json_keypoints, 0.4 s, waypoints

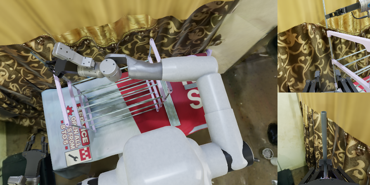R 472 307 564, 40 90 -17, 91 -41 0, 6. L 222 427 463, 94 -33 7, -33 -94 -8, 30. Camera 121 44 1231, 23 -6 -97, -25 -97 0
{"right": {"points": [423.6, 199.1, 585.2, 460.1, 312.2, 564.3, 484.2, 301.4, 564.3]}, "left": {"points": [109.3, 466.6, 455.4, 213.9, 402.8, 461.2, 230.4, 450.3, 465.3]}}

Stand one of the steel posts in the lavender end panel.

{"right": {"points": [425.1, 195.5, 577.7, 464.1, 307.4, 556.3, 482.4, 299.2, 556.2]}, "left": {"points": [109.4, 467.0, 456.2, 214.0, 403.3, 461.8, 230.5, 450.7, 466.0]}}
